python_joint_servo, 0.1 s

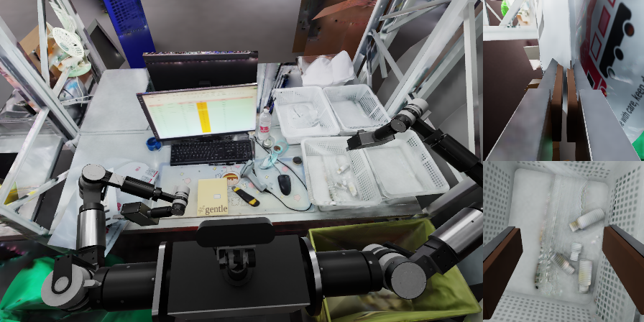R joints 32 33 -15 -96 97 81 30, 509 -526 274, 37 6 -93, 15 -99 -1, 47. L joints 1 76 30 -112 93 -135 81, 314 504 127, 7 95 -29, -3 -29 -96, 2. Camera -129 -1 1172, 56 -3 -83, -6 -100 0
right.servo_j([0.552, 0.579, -0.262, -1.676, 1.700, 1.411, 0.529])
right.gripper.move(0.047)
left.servo_j([0.012, 1.325, 0.516, -1.960, 1.629, -2.363, 1.419])
left.gripper.move(0.002)

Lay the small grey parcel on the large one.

right.gripper.move(0.045)
left.servo_j([0.020, 1.328, 0.525, -1.955, 1.637, -2.355, 1.415])
left.gripper.move(0.000)
